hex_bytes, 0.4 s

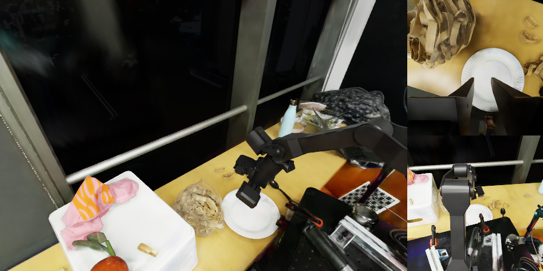R 157 526 454, -29 94 20, 53 -2 85, 25. Camera 698, 1 56 83, 100 -3 0

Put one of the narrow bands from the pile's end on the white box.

6F6D0FA0E7EE829841C39
